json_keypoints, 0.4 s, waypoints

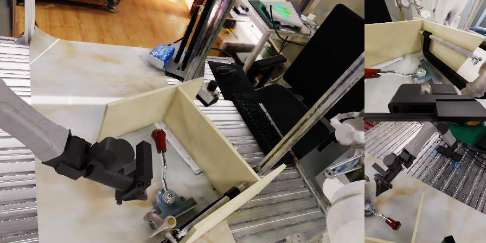R 596 -169 52, 87 -19 -45, -21 -98 0, 0. Camera 325 -509 765, 45 57 -68, 89 -30 34
{"arm": {"points": [490.9, -145.9, 105.7, 598.0, -158.7, 52.2, 593.8, -178.3, 52.2]}}

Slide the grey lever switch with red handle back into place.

{"arm": {"points": [518.9, -156.7, 76.6, 625.7, -169.6, 22.6, 621.5, -189.1, 22.6]}}
